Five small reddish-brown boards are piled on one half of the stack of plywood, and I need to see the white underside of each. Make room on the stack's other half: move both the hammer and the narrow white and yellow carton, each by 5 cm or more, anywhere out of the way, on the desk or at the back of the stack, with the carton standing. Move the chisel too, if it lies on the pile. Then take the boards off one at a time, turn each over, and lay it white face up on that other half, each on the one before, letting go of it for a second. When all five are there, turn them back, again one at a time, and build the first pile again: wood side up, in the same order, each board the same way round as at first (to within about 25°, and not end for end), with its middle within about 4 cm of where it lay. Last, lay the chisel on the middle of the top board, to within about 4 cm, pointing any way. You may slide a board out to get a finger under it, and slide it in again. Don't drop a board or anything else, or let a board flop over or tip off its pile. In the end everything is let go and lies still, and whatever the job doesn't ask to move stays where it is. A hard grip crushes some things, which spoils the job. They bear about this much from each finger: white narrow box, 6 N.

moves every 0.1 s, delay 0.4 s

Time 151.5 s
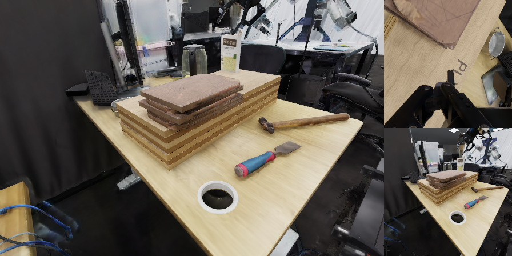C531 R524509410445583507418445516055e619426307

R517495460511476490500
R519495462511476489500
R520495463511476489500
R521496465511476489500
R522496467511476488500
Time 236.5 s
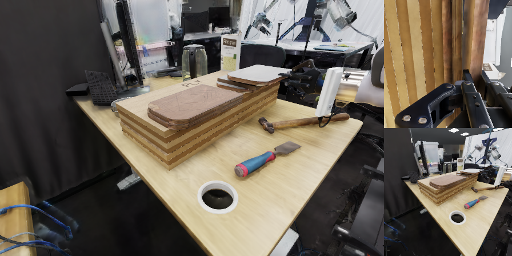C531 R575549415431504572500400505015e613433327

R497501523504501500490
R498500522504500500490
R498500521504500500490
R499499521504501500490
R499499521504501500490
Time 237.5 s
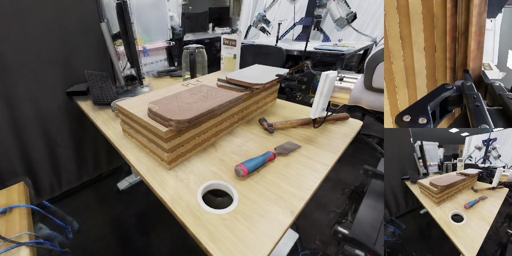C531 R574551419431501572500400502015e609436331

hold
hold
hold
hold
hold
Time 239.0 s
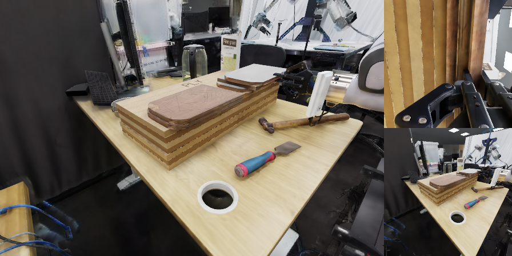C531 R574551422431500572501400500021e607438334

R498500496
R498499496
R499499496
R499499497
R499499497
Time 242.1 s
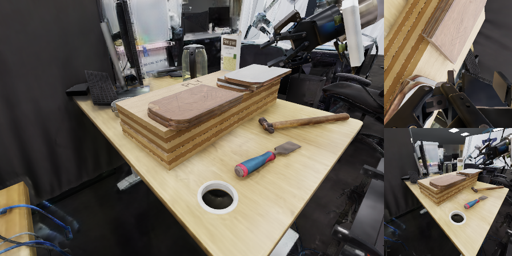C531 R548527384417549526448415491055e647428287

R451503499498490483500
R458508501496492485500
R452513505497492484500
R449518508498491482500
R457519509497493485500
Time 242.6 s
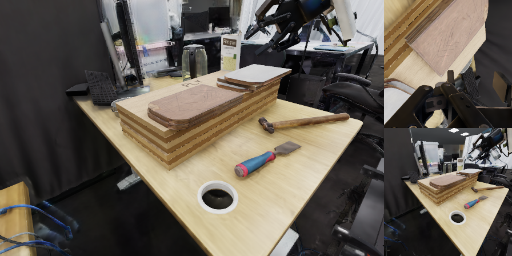C531 R537519380423561516437426479055e645427286

R452522511497492484500
R450525512497491482500
R455525512496492484500
R451528514497493484500
R450532516498492483500
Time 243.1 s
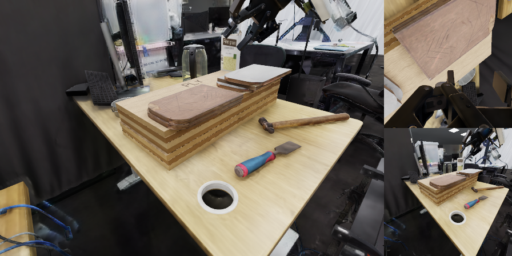C531 R524517380434574512427441465055e635425290

R453533515498493484500
R451536516499493484500
R450539518500493483500
R453540517500494484500
R451543518501494484500
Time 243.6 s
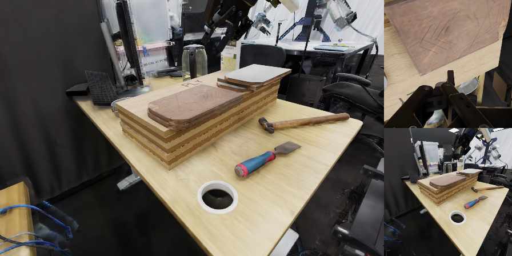C531 R510519385449585511423460450055e621425299

R451546518502494484500
R452546516502495484500
R453551515502495484500
R456554515503496485500
R465550513502498487500
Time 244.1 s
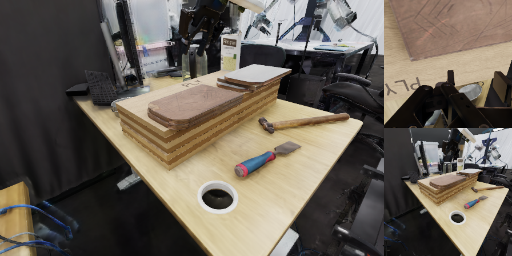C531 R497525391462591515425479438055e607429309

R474553510501500490506
R483553506500501492506
R489549504499502493506
R492547501498503495500
R494544500498504496500
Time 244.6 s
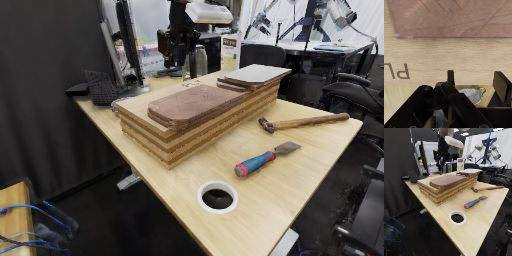C531 R484533396472594521429494429055e594435317

R494541499498504496500
R496540498498504496500
R497537497497504496500
R497537496497504496500
R498537496497504496500
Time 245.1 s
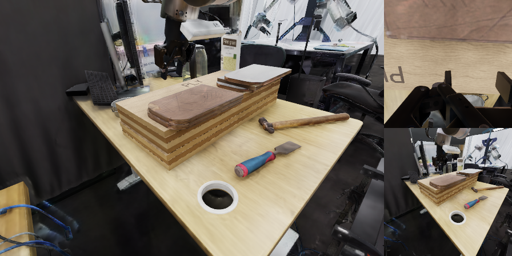C531 R481542398474594523431499427061e588439320

R498539496497504496500
R499539495497504496500
R499537495497504496500
R500534495497504496500
R500532495497504496500
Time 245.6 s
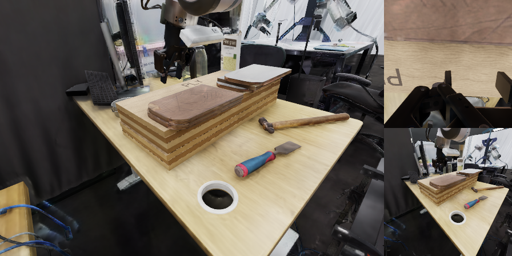C531 R480545399474594523431499427061e587441321

R501531495497504496500
R501530494497504496500
R500528495497504496500
R499520497498503497500
R499510500
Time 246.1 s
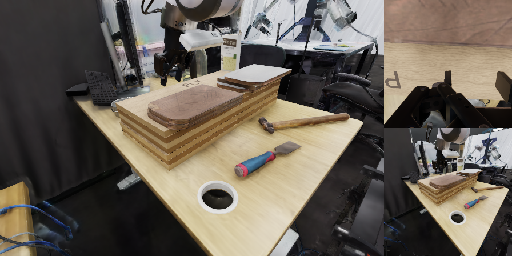C531 R480547399474594523431499427061e585442322

R497500503
R498494504
R499494503
R500497500
R501499498
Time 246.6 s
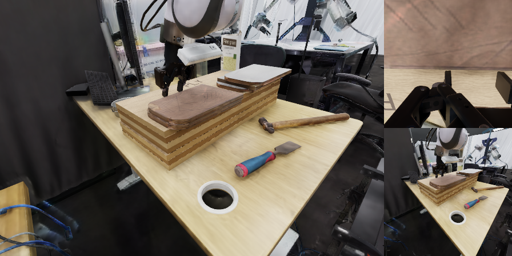C531 R481556397478595522429500430061e582444322

R502500498
R501500498
R501500498
hold
hold
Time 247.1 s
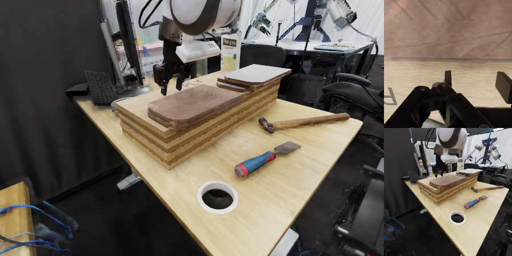C531 R480554398478595522428500430061e582444323

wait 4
R503501497
R505502495
R507502493
R509503491
R511502490
R512500489
R513498489
R513497489
R513497490
R514498489
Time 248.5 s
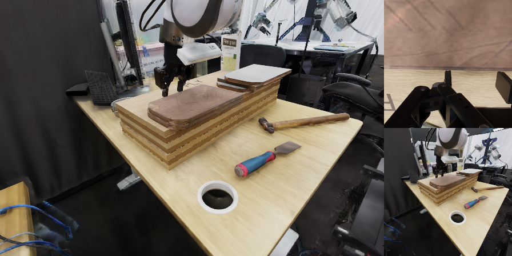C531 R481556396479595521429500430061e582444322

R515499488
R516500487
R515501488
R513502490
R512502491
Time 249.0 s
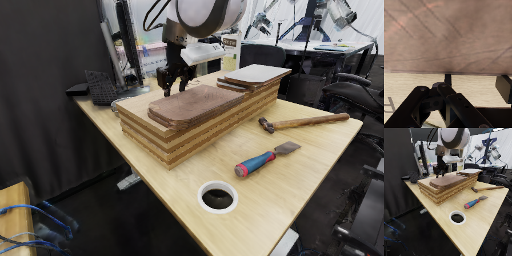C531 R483555394478595522429500429061e584442321

R511503492
R511503493
R511503493
R511503493
R510504494
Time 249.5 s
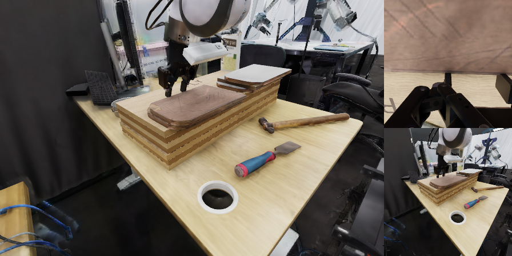C531 R484555393477595522429500429061e585441320

R508504495
R506505496
R505505497
R505505498
R504505498
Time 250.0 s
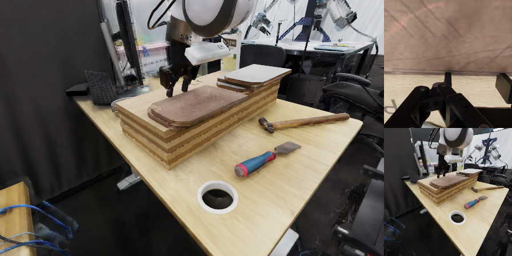C531 R485554392477595523429500430061e586440319

R504505498
R504505498
R504505498
R504505498
R504505498
R504505498
R504505498
R502493501
R499481504
R502468504500499498500
R503455504501498498500
R514445499504495497494
R524439493506493496494
R537437486508491495494
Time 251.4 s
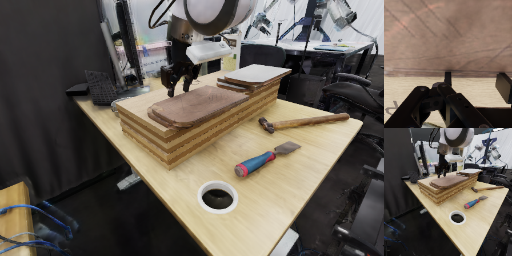C531 R487554391478595522428500430061e588439318

R547438479509490494500
R552438475509489494500
R554438473509489494500
R551442474510489495500
R547447475511488495500
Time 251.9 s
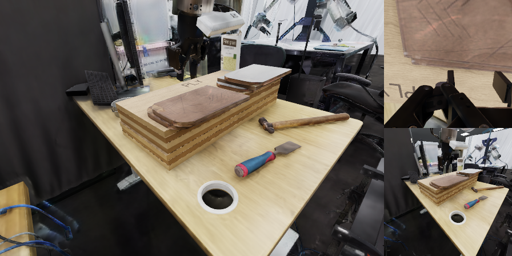C531 R496538388485596525433508427054e598432311

R537462477514485494500
R528474479516483493500
R519488481518482493500
R513496483519481493500
R508501486521481494500
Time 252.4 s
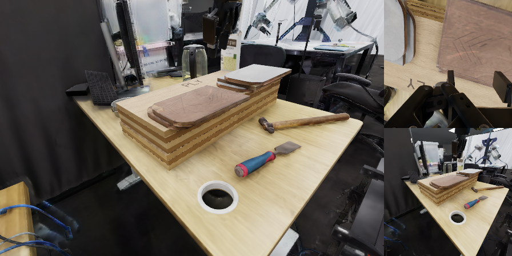C531 R517520378492594534444524421054e621425299

R505502487521481496500
R503503489522481497500
R502503490522481498500
R500504491522481499500
R498505491522481500500
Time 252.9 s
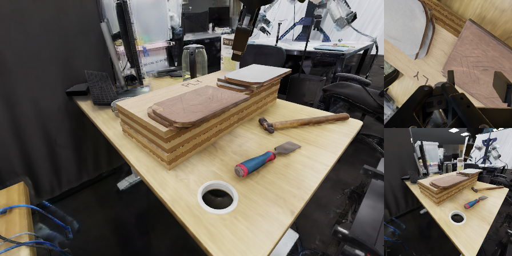C531 R528522369494584553467548419054e634425291

R494506492522482501500
R491507493522482501500
R487508493521482502500
R483511493521482503500
R480514495521482503500
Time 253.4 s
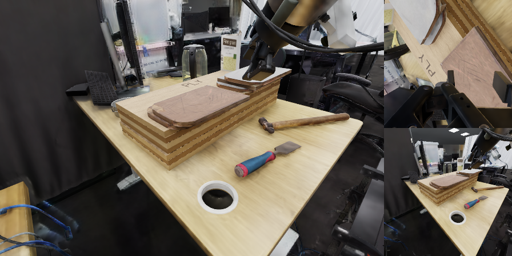C531 R532530363483567572489572431054e637426284

R477518495521483503500
R472523494520483503500
R469527493520483504500
R466531491519483505500
R465535488518483505500
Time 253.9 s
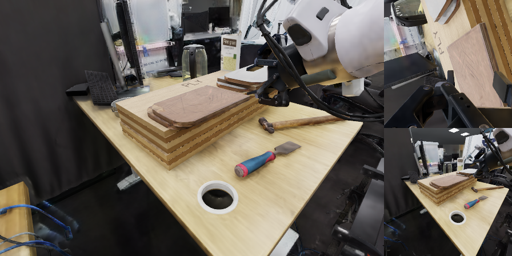C531 R533536360466545583500588452054e634426281

R465537488517485504500
R465538489516486504500
R466533496512490503500
R468529503508494502500
R468520513504498501500
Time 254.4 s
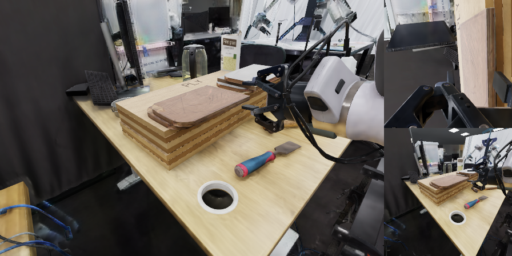C531 R529544358443514581502599485054e614426292

R469511519
R471504520
R477500518
R479500516501503499500
R481502516501503499500
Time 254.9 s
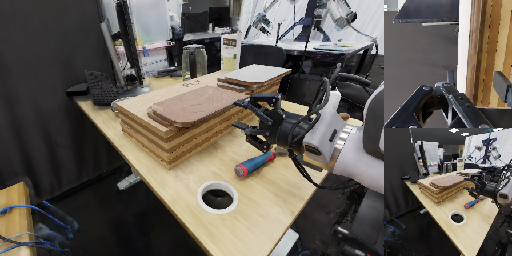C531 R523553354432501573500600499054e591434309

R480503518501503498500
R479504519501503498500
R479505519501503498500
R481506517501503497500
R483507515501502497500
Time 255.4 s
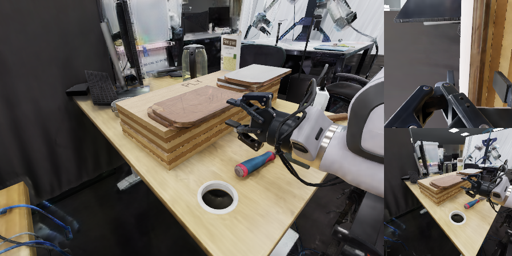C531 R520553357432499573498600499054e590435311

R485507514501502497500
R486507514501503497500
R486507514501503497500
R486507514501503497500
R487505513501503498500
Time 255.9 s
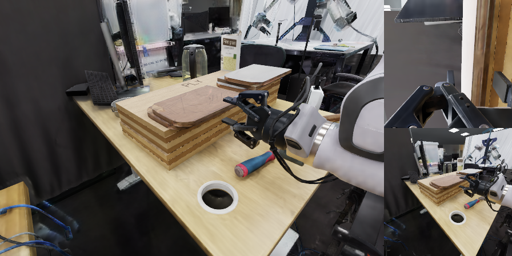C531 R518552358432499573497600499054e590436311

R489503510
R492502505
R496501501
R499499498
R501497497
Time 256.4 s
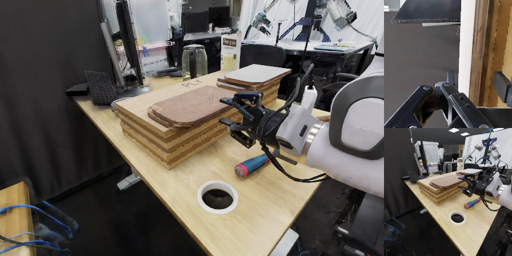C531 R516554361433500574499600500054e589437313

R501496497
R501496497
R501496497
R502496498
R502496499
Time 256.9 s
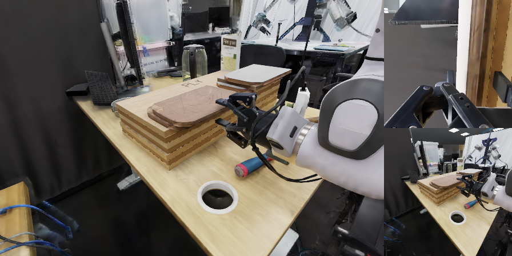C531 R514555362434500575500600500054e587438314

R503496499
R503496500
R503496500500500500460
R503496500500500500460
R503496500500500500460
R502498500500500500463
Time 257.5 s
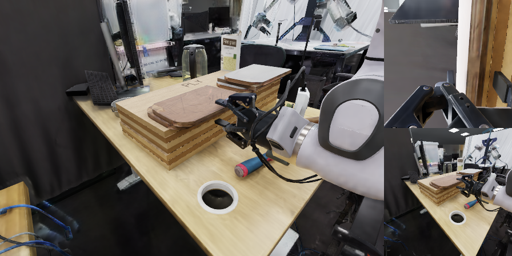C531 R514555362434500575500600500054e587438314

R501499500500500500480
R500500500500500500486
R500500500500500500486
R500500500500500500486
hold
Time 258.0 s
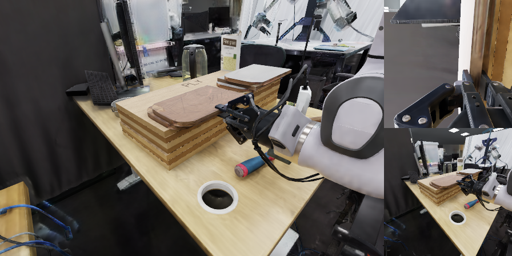C531 R514554362434500575500600500015e588437314

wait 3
R500490500
R500480500
R500469500499501500490
R500458501499502500490
R502450503496506500490
R504444506494511499490
R504442508490515498490
R503441510488518498490
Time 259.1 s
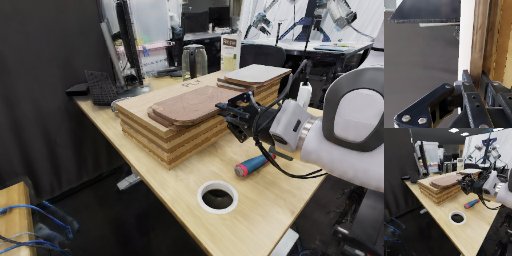C531 R514553362433502574501600498015e591435312

R498442512486519499490
R494444515485519499490
R491449519483519500490
R490453524482520500490
R488456527481520500490
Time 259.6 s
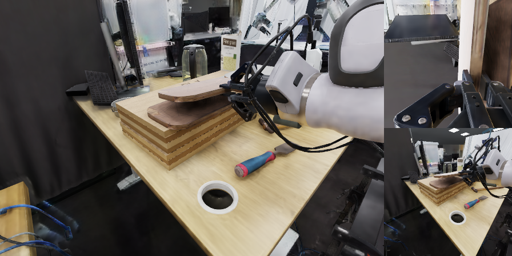C531 R518539364446518582507598483015e612426295

R487458528481520500490
R486460529481519501490
R486462530481519502490
R487464530480519502490
R488466530479518503490
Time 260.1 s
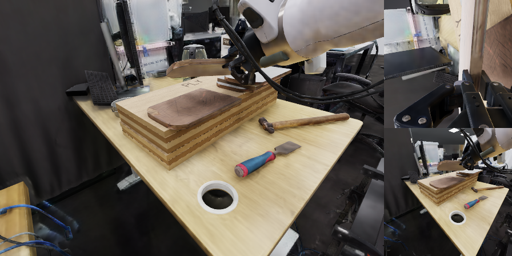C531 R519524369469539587504591460015e626425286

R490469531480519503490
R491472531480519503490
R492477530479519503490
R491481529478519504490
R490484529478519505490
